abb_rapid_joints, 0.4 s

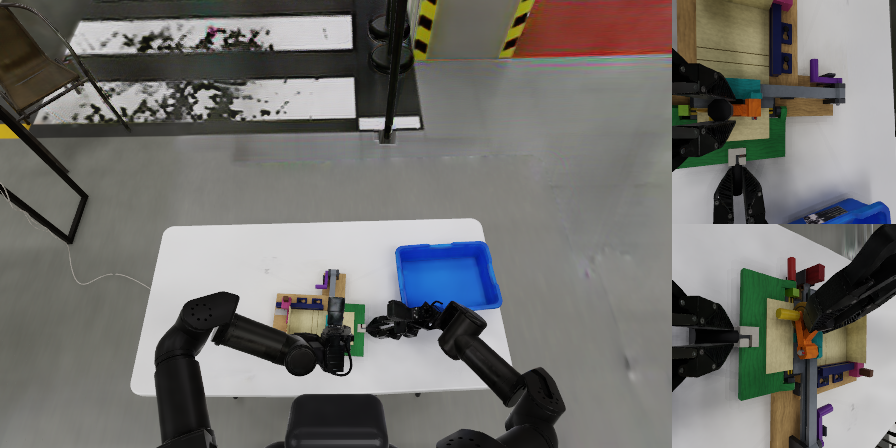R joints -35 -50 59 -87 -18 7 49, 403 -115 31, 4 70 -71, 100 -5 0, 16. L joints -87 23 -121 -118 132 -20 69, 387 -7 92, 46 -3 -89, -6 -100 0, 24. Camera 55 -30 1339, 49 2 -87, 1 -100 -2
T_ROB_R: MoveAbsJ [-35.4,-49.8,58.6,-87.3,-18.4,7.5,49.3], vmax, fine, tool0;
T_ROB_R: g_MoveTo 15.7;
T_ROB_L: MoveAbsJ [-86.6,22.7,-121.4,-117.8,132.4,-20.3,69.4], vmax, fine, tool0;
T_ROB_L: g_MoveTo 23.8;

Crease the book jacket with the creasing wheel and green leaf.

T_ROB_R: MoveAbsJ [-35.3,-49.7,58.7,-87.3,-18.2,7.7,49.1], vmax, fine, tool0;
T_ROB_R: g_MoveTo 0.0;
T_ROB_L: MoveAbsJ [-86.9,22.5,-121.1,-115.6,134.0,-18.4,68.4], vmax, fine, tool0;
T_ROB_L: g_MoveTo 0.0;
